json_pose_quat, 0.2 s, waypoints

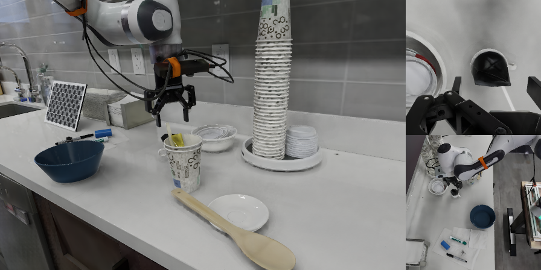R 683 -43 115, -1 -1 -100, -91 42 0, 81. Camera 133 -573 341, 75 58 -33, 59 -80 -6
{"arm": {"position": [0.683, -0.043, 0.115], "rotation": [0.007, 0.537, -0.844, 0.002], "gripper": 0.081}}

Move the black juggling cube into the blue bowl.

{"arm": {"position": [0.693, -0.040, 0.072], "rotation": [-0.001, 0.574, -0.819, -0.001]}}
